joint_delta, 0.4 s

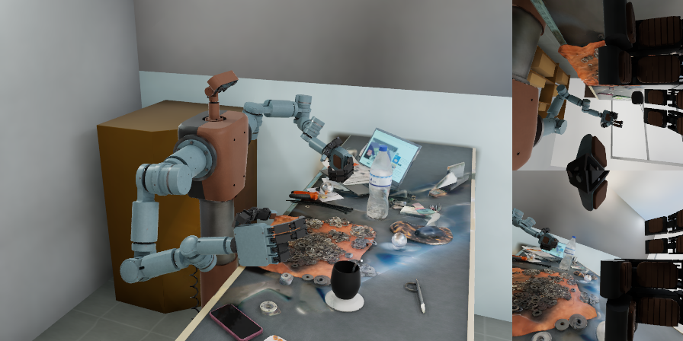R joints 96 -69 91 107 -36 -13 -45, 423 -479 254, 20 98 0, -97 20 15, 70, tips -74 -65 114, -91 -146 119, -68 -159 116, -14 -81 61, 5 -92 52. L joints -165 -37 -14 117 -25 -31 44, 412 151 197, -54 -83 -14, 75 -41 -52, 69, tips -75 69 111, -87 149 116, -63 161 113, -12 83 61, 8 92 54. Torso joints 261. Base. Head -6 49. Camera 771 -1668 850, -32 88 -34, 94 34 0

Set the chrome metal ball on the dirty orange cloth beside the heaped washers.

R500500500500500500500502t500500500i500500500r500500500l500500501 L514525487479543591569501t500501499i500499500m500500500r500500499l500500499 B500500500
